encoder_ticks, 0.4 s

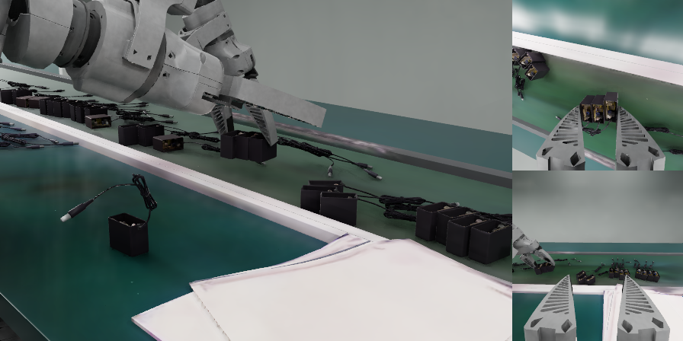R joints -128 3 8 -164 5 -17 6, 342 -248 184, 93 3 -36, 3 -100 0, 119. L joints -65 25 143 -103 2 0 -31, 558 60 66, 31 -17 -94, -20 95 -23, 82. Camera -120 -776 303, 61 74 -26, 77 -64 0
590,2077,2134,180,2105,1851,2115,119,1305,2329,3675,873,2072,2046,1700,82

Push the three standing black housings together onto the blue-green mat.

590,2077,2134,180,2105,1851,2115,119,1269,2342,3668,859,2056,2028,1682,66
